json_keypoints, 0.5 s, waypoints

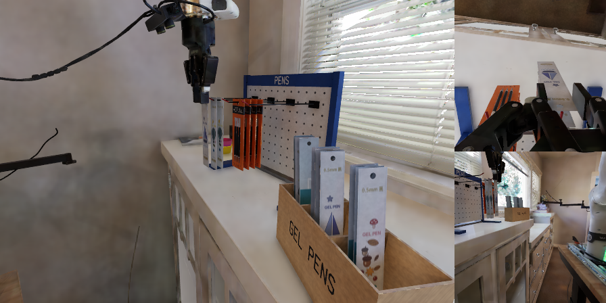R 525 17 235, 0 -1 -100, 22 98 -1, 33. Camera 163 -463 272, 66 70 -27, 73 -68 0
{"arm": {"points": [525.5, 18.8, 355.4, 519.3, -8.5, 235.8, 531.0, 43.2, 235.1]}}

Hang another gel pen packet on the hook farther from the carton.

{"arm": {"points": [534.8, 18.1, 355.5, 530.4, -1.5, 235.6, 538.8, 36.2, 235.3]}}
